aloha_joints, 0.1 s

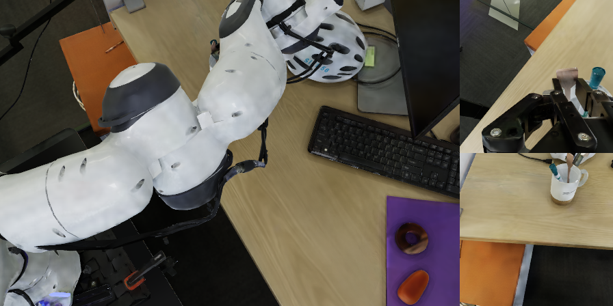R joints -22 69 47 -73 -11 102 77, 593 233 181, -50 46 -73, 81 54 -22, 24. Camera 235 -329 1167, 21 30 -93, 82 -57 0
[-0.380, 1.206, 0.824, -1.276, -0.188, 1.787, 1.341, 0.27]

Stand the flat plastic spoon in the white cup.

[-0.335, 1.253, 0.803, -1.202, -0.210, 1.778, 1.326, 0.00]
